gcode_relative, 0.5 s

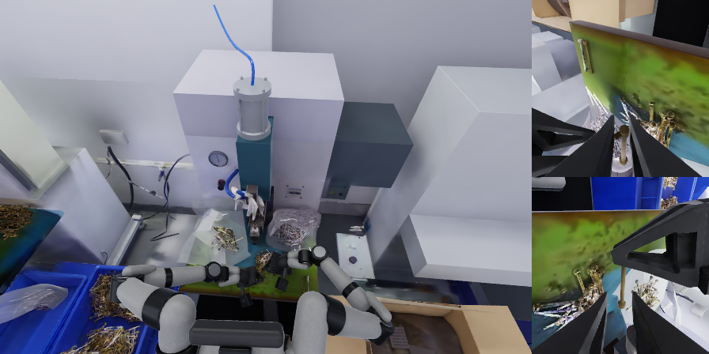R 356 -51 134, 3 67 -74, 4 74 67, 24. L 322 -19 106, 19 -67 -72, 4 74 -67, 14. Camera -122 -59 1201, 69 2 -72, 3 -100 0

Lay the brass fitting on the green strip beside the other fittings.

T1 G91 G1 X-0.1 Y16.4 Z-10.5 A0.0 B1.1 C-1.0 S24.5
T2 G91 G1 X0.0 Y0.1 Z0.3 A0.1 B-0.1 C-0.1 S0.0
